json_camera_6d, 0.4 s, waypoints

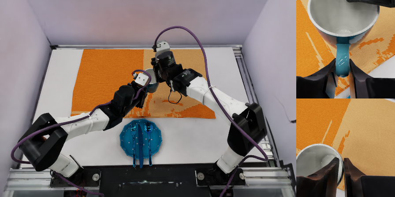R 43 -116 931, -29 -39 87, 94 -30 18, 8. L -18 -25 950, 50 -51 70, 85 46 -26, 15. Camera 964, 1 -51 -86
{"right": {"position": [0.043, -0.116, 0.931], "rotation": [-0.194, -0.869, -0.456, 0.936, -0.302, 0.178], "gripper": 0.008}, "left": {"position": [-0.018, -0.025, 0.950], "rotation": [0.189, -0.725, -0.662, 0.847, 0.462, -0.263], "gripper": 0.015}}

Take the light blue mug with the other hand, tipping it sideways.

{"right": {"position": [0.043, -0.117, 0.931], "rotation": [-0.192, -0.867, -0.460, 0.936, -0.303, 0.180], "gripper": 0.036}, "left": {"position": [-0.018, -0.023, 0.949], "rotation": [0.183, -0.727, -0.662, 0.847, 0.458, -0.269], "gripper": 0.000}}
